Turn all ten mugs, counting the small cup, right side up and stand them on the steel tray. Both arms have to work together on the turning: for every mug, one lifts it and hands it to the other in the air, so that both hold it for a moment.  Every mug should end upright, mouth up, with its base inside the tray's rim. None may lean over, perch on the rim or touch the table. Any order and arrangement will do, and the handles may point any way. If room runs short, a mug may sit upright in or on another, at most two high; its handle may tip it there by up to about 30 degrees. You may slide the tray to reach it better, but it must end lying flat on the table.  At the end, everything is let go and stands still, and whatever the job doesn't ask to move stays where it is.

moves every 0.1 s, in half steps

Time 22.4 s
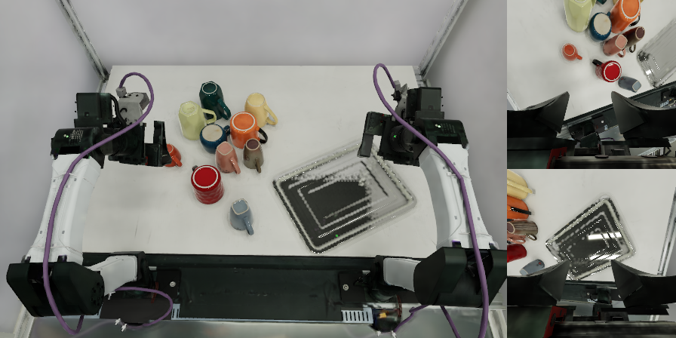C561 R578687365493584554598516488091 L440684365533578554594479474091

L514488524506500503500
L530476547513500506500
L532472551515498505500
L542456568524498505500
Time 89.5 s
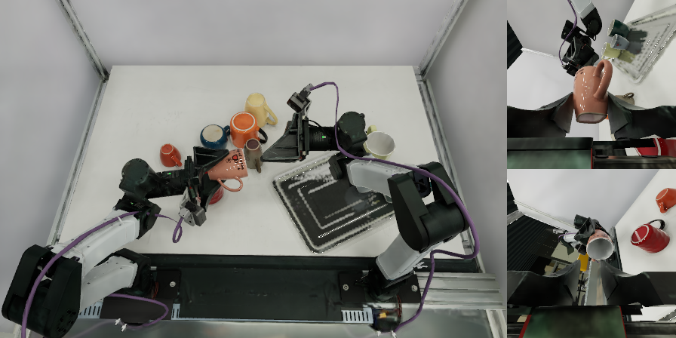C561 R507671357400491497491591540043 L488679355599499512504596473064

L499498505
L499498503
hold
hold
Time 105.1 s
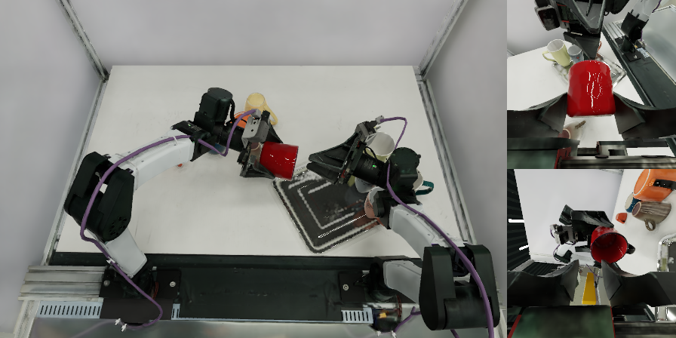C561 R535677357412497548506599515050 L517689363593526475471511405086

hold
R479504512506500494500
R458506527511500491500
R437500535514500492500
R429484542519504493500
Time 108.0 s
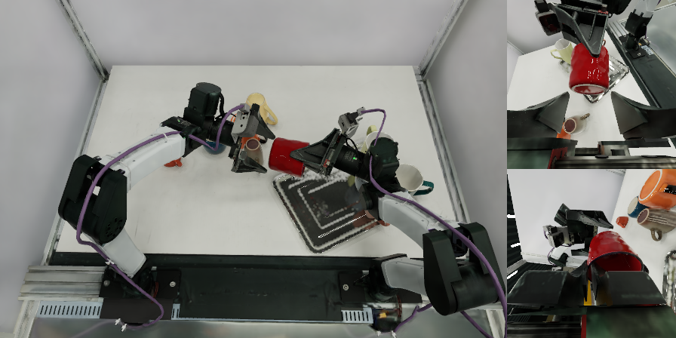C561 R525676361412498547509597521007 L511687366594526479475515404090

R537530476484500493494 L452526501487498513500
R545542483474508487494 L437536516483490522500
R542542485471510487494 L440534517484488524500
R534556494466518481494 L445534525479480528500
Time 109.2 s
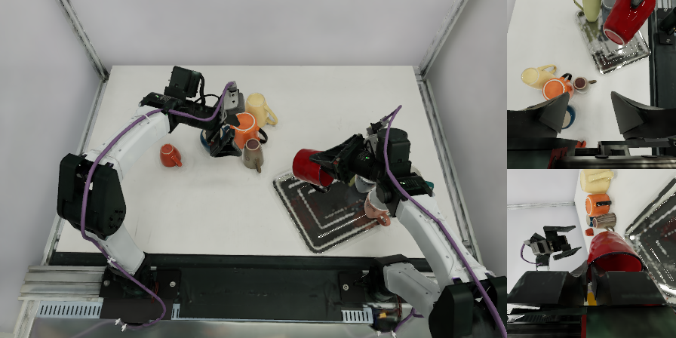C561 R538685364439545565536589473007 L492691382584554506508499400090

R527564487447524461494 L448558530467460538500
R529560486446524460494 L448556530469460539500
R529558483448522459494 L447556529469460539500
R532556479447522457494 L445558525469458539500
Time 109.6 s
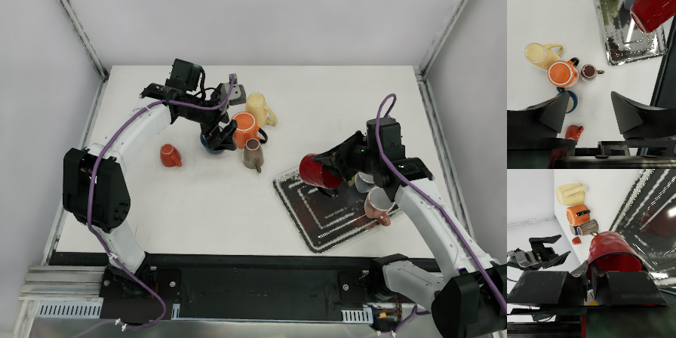C561 R541689365456566561546575452007 L487694388573567516525495403090

R533558478447522457494 L445558525469458539500
R534560475445522458494 L444558523471458538500
R535562473445520458494 L444558523471458538500
R536564470444520456494 L441556523471458538500
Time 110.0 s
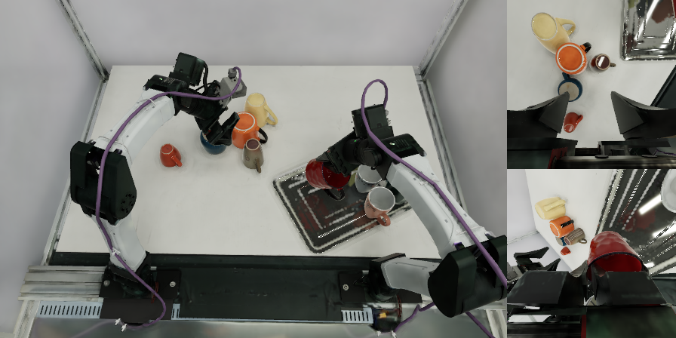C561 R544692367475582551552556435007 L481698394559578522543494410090

R536564467446518455494 L441554523471456538500
R537566464445518454494 L439554522473456537500
R539566461445518454494 L439554519473456537500
R542568457445518454494 L440556517473458537500
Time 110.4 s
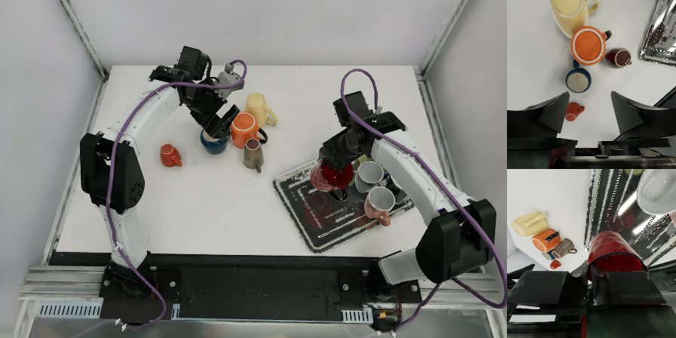C561 R546698369494593537553534422007 L475701400543586527559496419090

R542564452448516454494 L445554514474460534500
R541556448452512458494 L450552506476466530500
R539548447459510466494 L461550500479474524500
R536540446465506472494 L470548497482482517500
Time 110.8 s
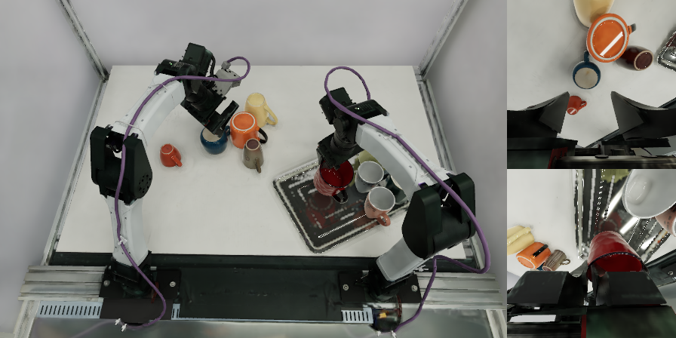C561 R548704370507596525550518416007 L471704403530592527569499428090

R534536448467504475494 L479546496487486513500
R531534450468502477494 L482546497488488512500
R529532451466502478494 L486546499488490512500
R528534449467502480494 L487550501487490510500
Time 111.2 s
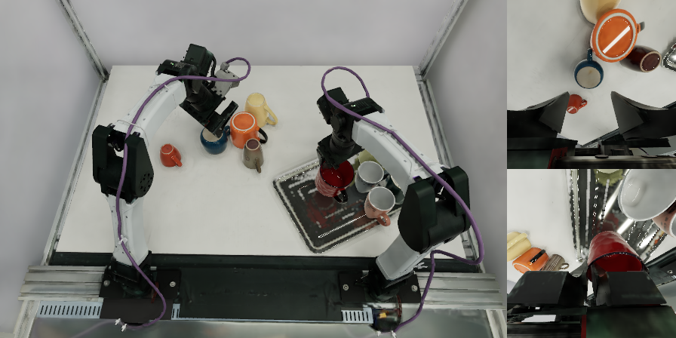C561 R549706370511597522549514414007 L470706403526593527572500430090

R527530447467500480494 L489552502489492509500
R528528444470500481494 L491542501491492508500
R528522444473498481494 L493532500492494507500
R528522444473498481494 L492530498491494505500
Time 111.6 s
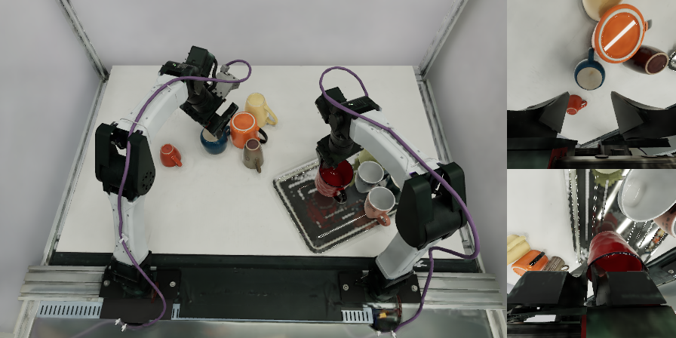C561 R549707371512597521547512413007 L469708404524593526573500431090

R527520443474498483494 L494530497491494505500
R527520443472498484494 L494530497491496505500
R523520445473498486494 L494528497493496504500
R522518450476498486494 L495518499495498503500
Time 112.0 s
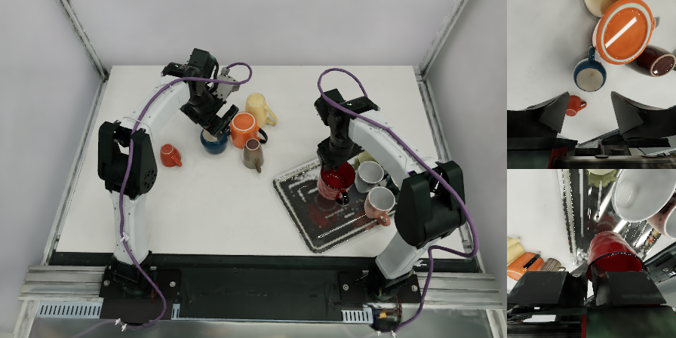C561 R550708369516597516548507413007 L469711404523594524574500432090

R517512458480498489494 L496508498
R515508466484498493494 L496502498
R511504475488498495494 L498502497
R509504483494500497494 L498502497
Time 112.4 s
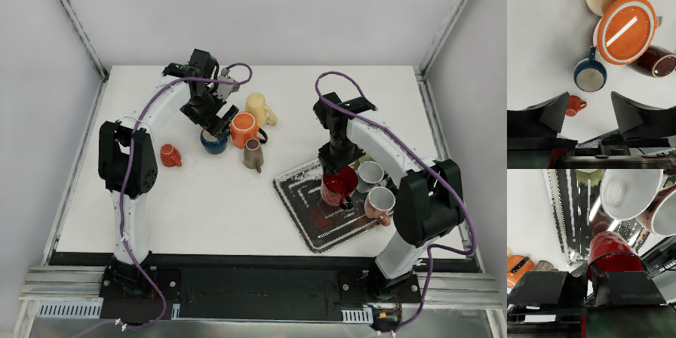C561 R552709365519598511549500413007 L469712404522595524574500433090

R506504490 L498502497
R504504495 L498502497
R502504496
hold
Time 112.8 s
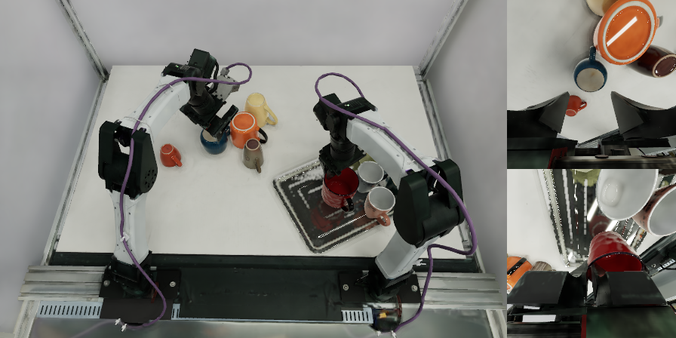C561 R552709364520598509549498413007 L469712404522595524574500433090

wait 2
R499498503
R499498503
R499498503
R499498503
R499498503
R499498503
R498496504
R498496504
R516506504504514500494 L503514501499508498500
R535516505509528499494 L505528504498516497500
R541526499507532500494 L510546508501518497500
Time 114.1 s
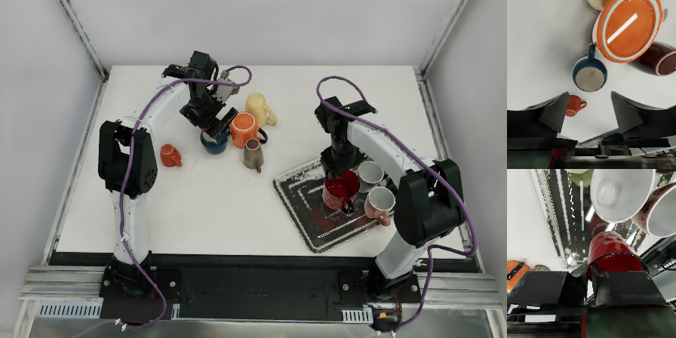C561 R553711363520598508546498411007 L468713403522595522573499432090

R543526498508532502494 L516556516502520496500
R522524501505520501494 L518562519505514497500
R505526504504508502494 L520558523505508497500
R494522506 L519550521507504496500
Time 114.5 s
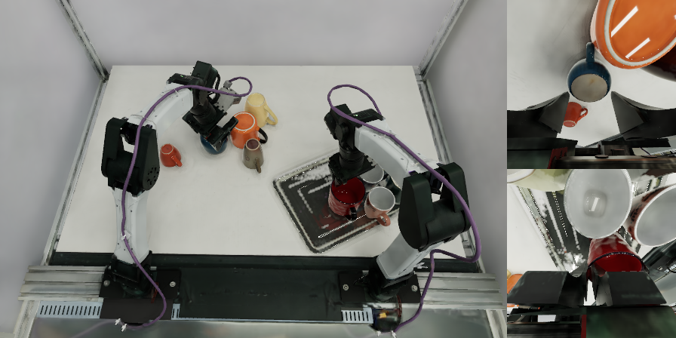C561 R559716362522597506535498406007 L468723403522596519570498429091

R494522506 L518542522507504496500
R493522504 L515534521507504496500
R495522503 L515530521507502496500
R497512502 L513514518507502496500
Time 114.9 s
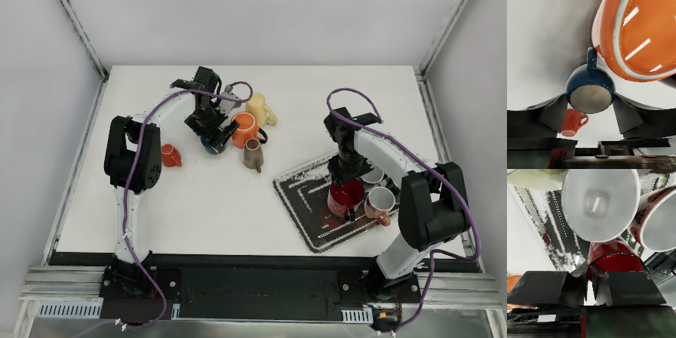C561 R559719362522597507535499406007 L468728404522596519570498429090

R498504501 L511500515507504496500
L510494513505504497460
L512494512505504497460
L512494512505502497460
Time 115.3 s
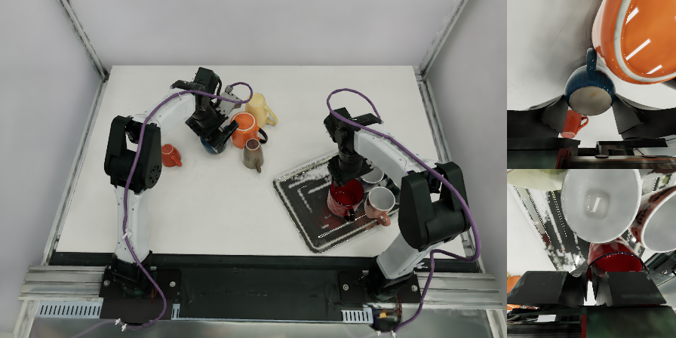C561 R559719362522597508535500406007 L468728404522596520570499429086

L512494512505502497460
L509494511505502497460
R497500499498500501514 L509494511505504497490
R497500499498500501513 L509494511505502497490
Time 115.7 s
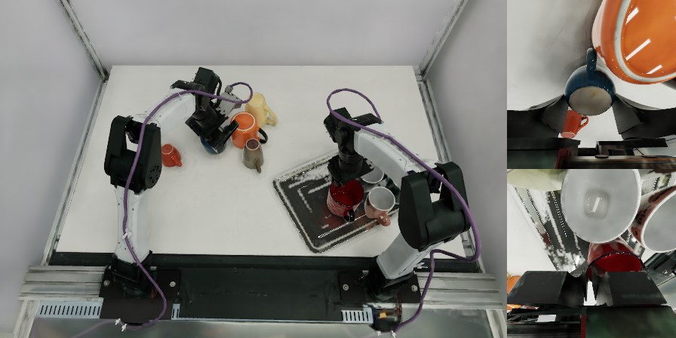C561 R559719362522597508535499406013 L468728404522596520570499429086

R497500499498500501512 L509494511505502497490
L509494511505502497490
L509494511505502497490
R497500502 L509494511505502497490
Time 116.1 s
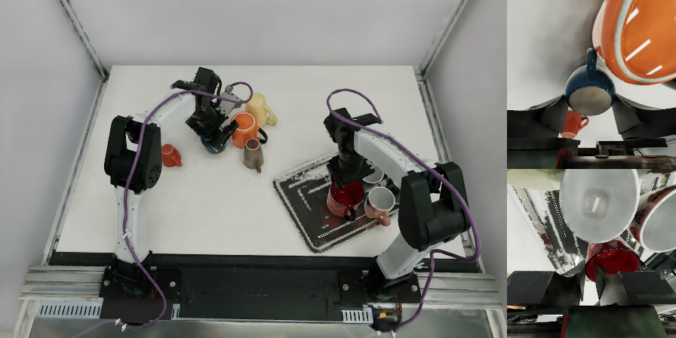C561 R559719362522597507535499406019 L468728405522595520570499429086

R498462497498500501500 L506458503
R501424490496500500500 L503422494500502500490
R492400498502494511527 L499384487494502501490
R483394498506486522527 L497356479490502503490
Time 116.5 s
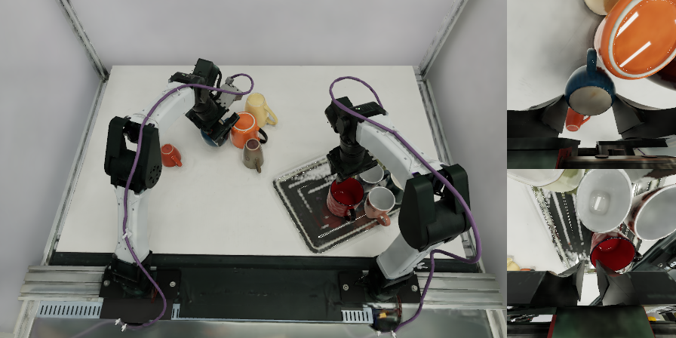C561 R558709364520598509536501407036 L470719408523594523570501428086

R478426499510478529519 L493362472490498492490
R477454504514474529500 L487388461487494482490
R476478510516474528500 L482418453481492476490
R468486517523468531500 L482426462486488464490
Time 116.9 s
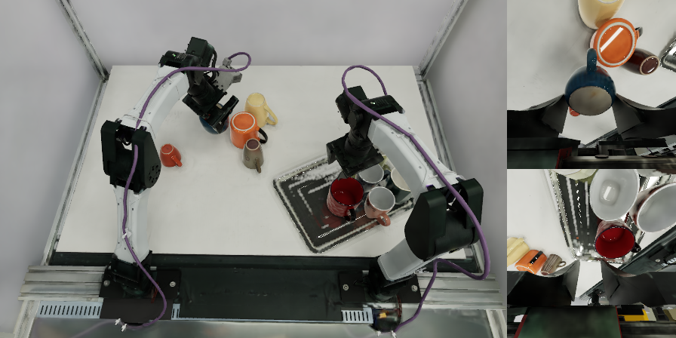C561 R555701364506599515542511410046 L470705407530593521569494428086

R465486523527466535500 L487420482498484453490
R462482527532462539500 L497418483504482444490
R458474531538460540500 L506414478507484440490
R455474531540458541500 L524414477509486437490
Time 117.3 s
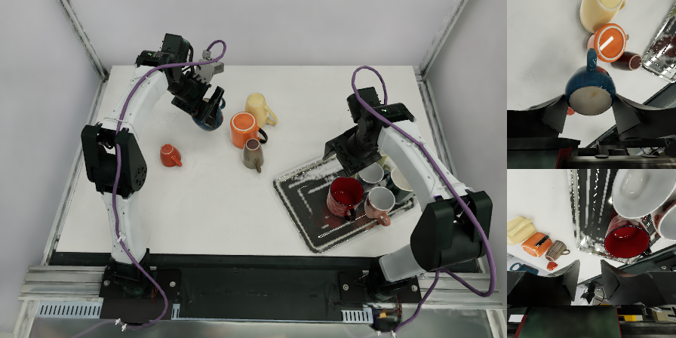C561 R551699366487596525550528418046 L467699405547585524573478435086

R454476529541458543500 L537414480511486436490
R454474529541460543500 L561418473511490436490
R457474530540462541500 L581420469511494436490
R462474527535468533500 L575426474510498446490
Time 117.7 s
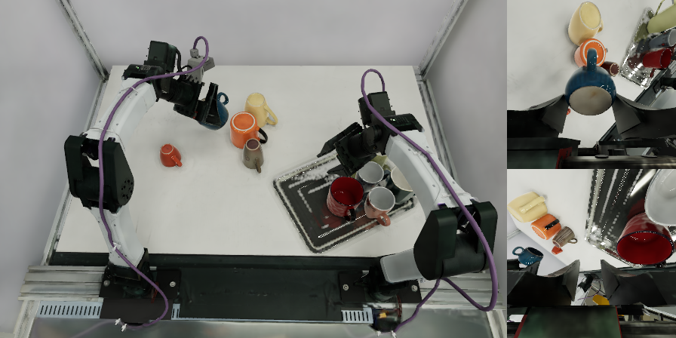C561 R547698368467588533554547430046 L473694401564571529570462440086

R463472524537468532500 L583426472510498446490
R465472523538468533500 L590424468510498443490
R472474519536472530500 L577432469508498451490
R472476519534472531500 L581428464507498449490
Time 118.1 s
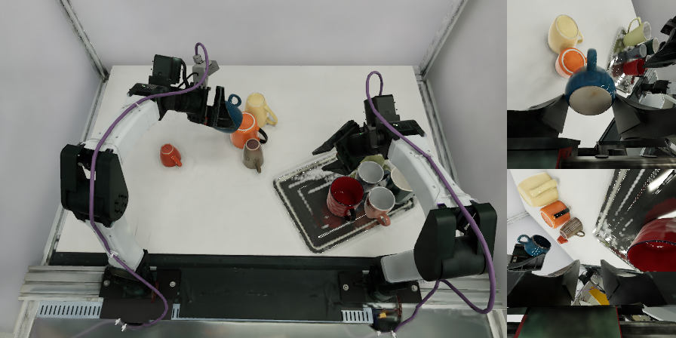C561 R544696369452580537553560440046 L483691396576557531563449441086

R469476518537470532500 L583422468509498448490
R471476517533472529500 L575430465508500451490
R471476517535470533500 L580428458505502449490
R469474518538468533500 L581424457504502444490
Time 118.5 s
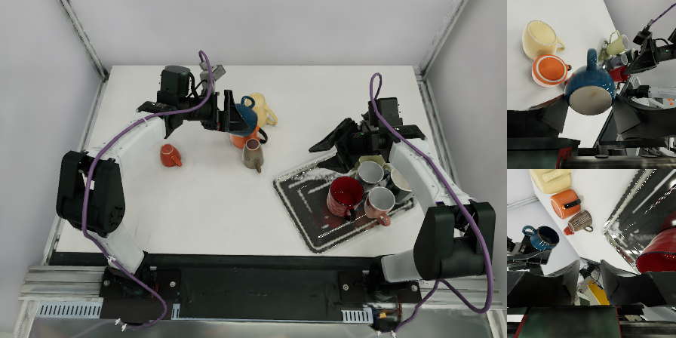C561 R541694371439569539550572452046 L494689391584543532554437444085

R472482516533472529500 L565428464507502452490
R471482514534470531500 L562426459505504449490
R469478514537466536500 L559420458506504443490
R469474514542462540500 L555428456503504438490
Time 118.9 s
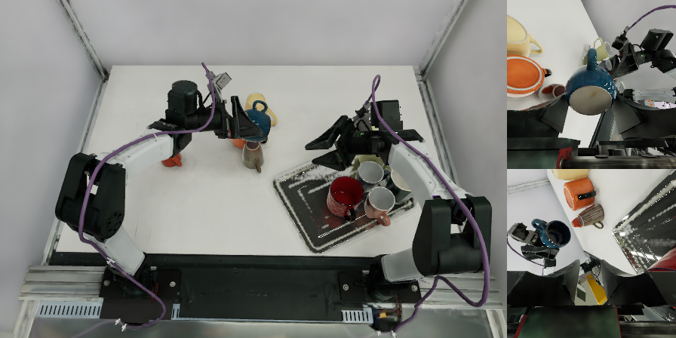C561 R538693372426556538544583464046 L504688385591528531540425447085

R468472512543460542500 L554432454499504436490
R475474508537468532500 L538430471505502449490
R477470504535470533500 L530430480506500450490
R479470500533472529500 L522436482505498453490
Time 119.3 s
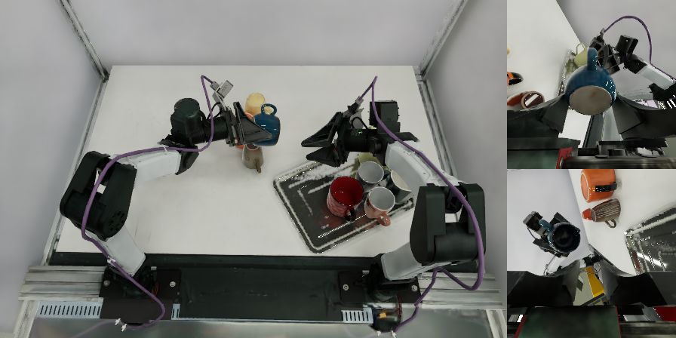C561 R535690374415540534534591478046 L510684380595508529522417449085

R481474499532472530500 L521444481504496456490
R487480498523478524500 L516454484504496463490
R490482494521480520500 L512456488503496470490
R491482493519482517500 L506458494503494473490
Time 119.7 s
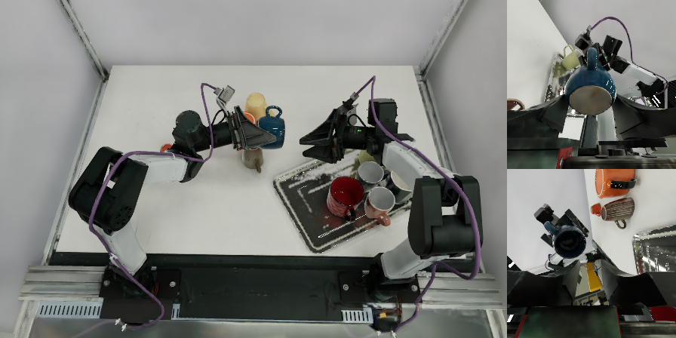C561 R533688374409530530527595488046 L513681376596496526510414449085

R491486493518484515500 L506464494500494477490
R493490495517484513500 L507472491497494479490
R494492494517484513500 L508476490495494480490
R493492492514484512500 L506476494496494481490
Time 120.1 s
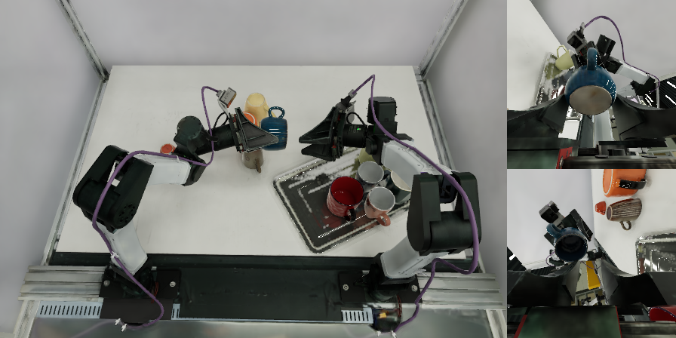C561 R532687375407525527524597492046 L515680374597491524504413451085

R495494491513488511500 L501478502500492484490
R497494490511490507500 L497478506501490486490
R497496490511490507500 L493478509500490488490
R497498490510492506500 L493480509501490490490
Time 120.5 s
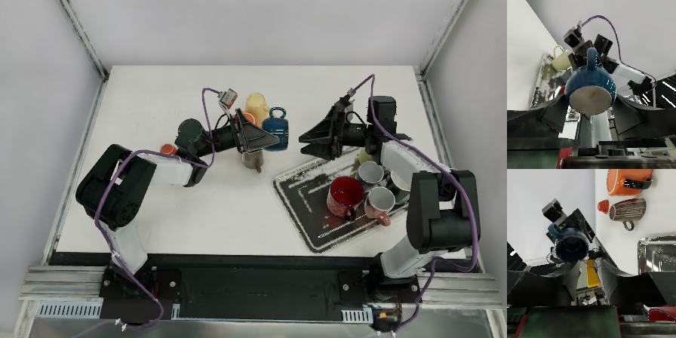C561 R532686375406522526522597495046 L516679373596488524501412452085

R498500492507492505500 L493482509501490490490
R500500496506496503500 L495484507502492492490
L496486505501494495490
L498490504
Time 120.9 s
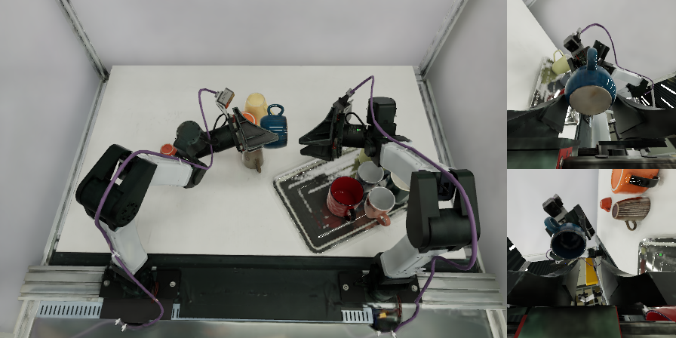C561 R531686374405519524519598499046 L515678374595485528500413452085

L498496501
hold
hold
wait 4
R486504508485500495500
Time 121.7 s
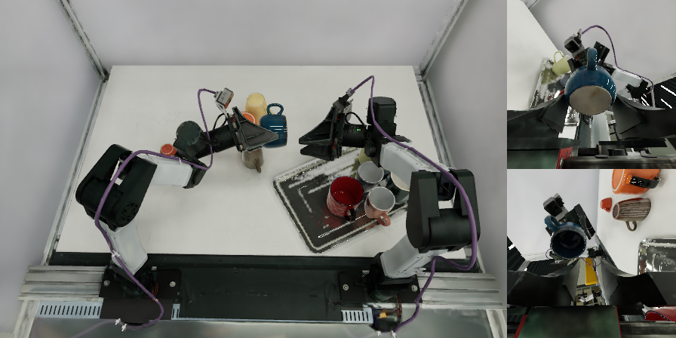C561 R531686374405519524519598499046 L515678375595485529500412452085

R472504516472498491500
R453498523469498490500
R437492528472498491500
R433494516484500493500
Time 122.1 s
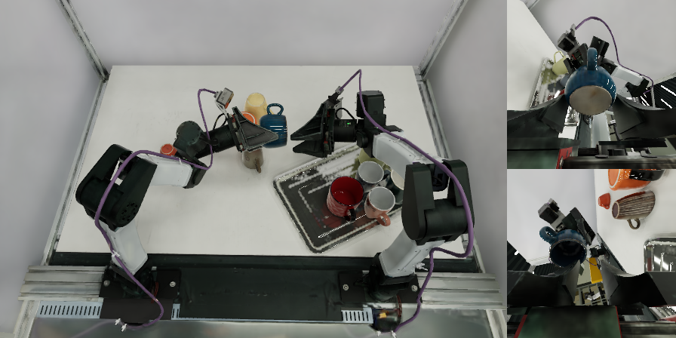C561 R525686376405524518522597488046 L515678375595484529500412452085

R434498513494502497500
R443496513
R449492516504506500500
R469492511503504501500
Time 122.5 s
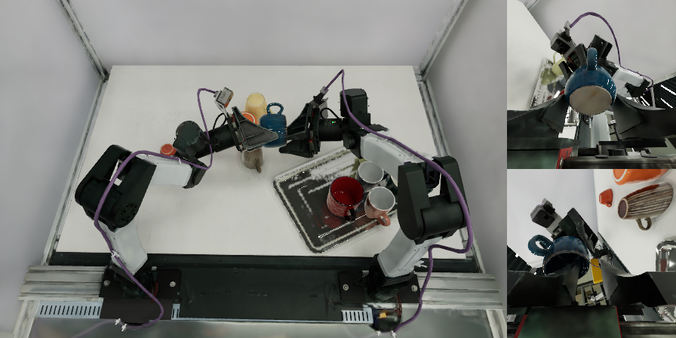C561 R517685376405525517523596486046 L515677375595484528500413451085

R486492508
R497496506502502499460
R497498506502502499460
R497500506502502499467
